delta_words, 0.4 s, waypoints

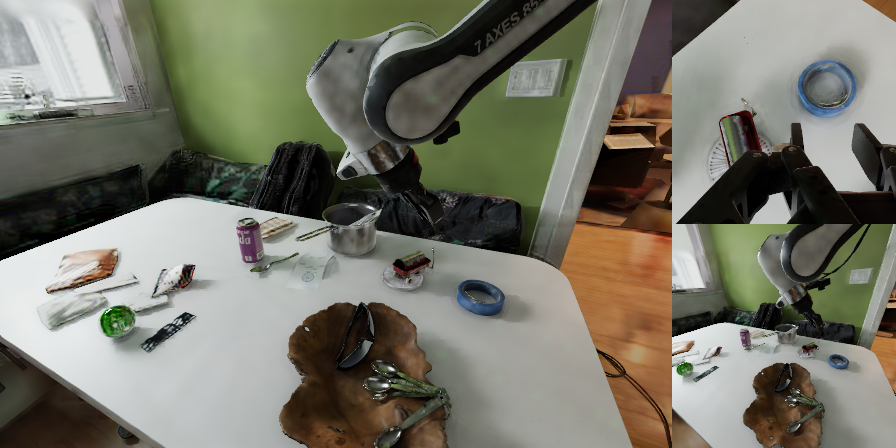R 178 243 518, 58 78 21, 29 4 -95, 41. Camera 459, -2 43 90, 100 4 0

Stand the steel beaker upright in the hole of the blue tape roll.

R left 53 down 94 away 62 tipaway 1 ccw 18 tipright 7 close 1
